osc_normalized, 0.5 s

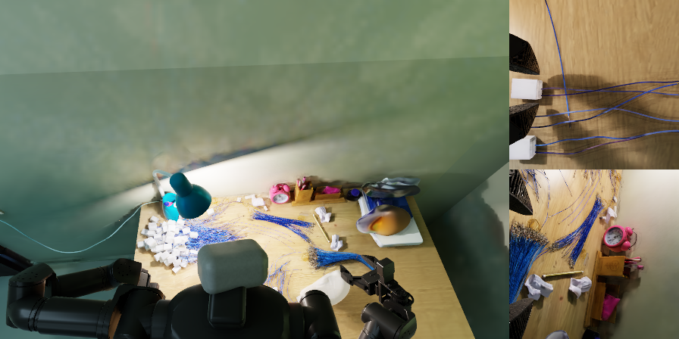R 271 -437 221, 74 34 -58, 40 -92 -2, 92. L 136 331 25, -9 -2 -100, -3 100 -1, 33. Camera -106 -42 1388, 56 -1 -83, 1 -100 3

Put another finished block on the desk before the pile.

[0.000, 0.000, 0.000, 0.000, 0.000, 0.000, -1.00, 0.005, -0.001, 0.148, 0.008, 0.000, 0.383, 0.27]
